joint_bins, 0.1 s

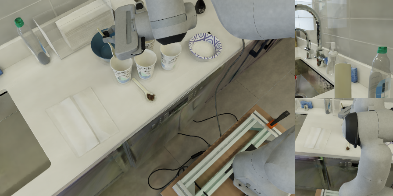R joints -1 8 10 -121 108 135 -85, 632 181 255, 57 78 -26, 81 -59 -1, 10. Camera 173 396 780, 34 -29 -89, -64 -77 1

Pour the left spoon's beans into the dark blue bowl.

128 130 128 127 131 127 124 21
